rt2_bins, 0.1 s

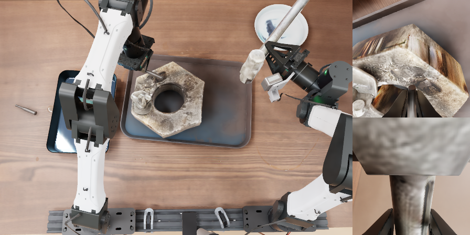R 433 -214 217, 69 72 1, -4 2 100, 31. L 421 127 133, -14 -14 -98, 89 -45 -6, 8. Camera 28 40 913, 30 -1 -95, -2 -100 1

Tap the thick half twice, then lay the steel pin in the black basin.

0 126 118 129 128 128 125 255 127 140 128 130 129 133 255
